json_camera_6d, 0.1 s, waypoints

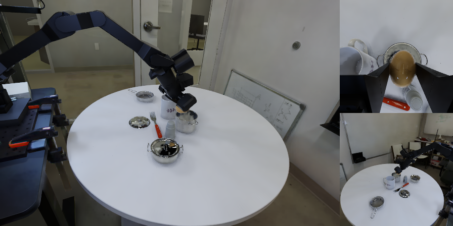R 53 -29 740, 41 60 69, 50 48 -72, 42. Camera 465, 7 -86 -51
{"arm": {"position": [0.053, -0.029, 0.740], "rotation": [0.760, -0.642, 0.097, 0.500, 0.483, -0.719], "gripper": 0.042}}

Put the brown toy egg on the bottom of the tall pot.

{"arm": {"position": [0.053, -0.028, 0.739], "rotation": [0.761, -0.641, 0.095, 0.497, 0.484, -0.720], "gripper": 0.038}}
